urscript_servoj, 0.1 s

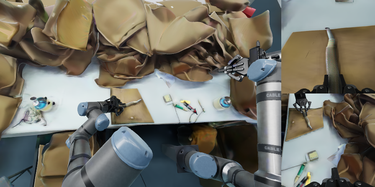R joints -107 -85 -96 -89 129 -103, 448 -329 392, 19 61 -77, 98 -13 14, 0. L joints -46 -93 -144 -56 53 127, 375 184 35, 18 -66 -73, -97 -26 0, 20. Camera 173 106 988, 29 -5 -96, -6 -100 3
servoj([-1.8729, -1.4850, -1.6687, -1.5575, 2.2581, -1.7972]) # right
rq_move(255) # right
servoj([-0.8040, -1.6308, -2.5193, -0.9816, 0.9300, 2.2122]) # left
rq_move(196) # left

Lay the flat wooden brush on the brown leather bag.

servoj([-0.8029, -1.6358, -2.5179, -0.9795, 0.9316, 2.2128]) # left
rq_move(149) # left
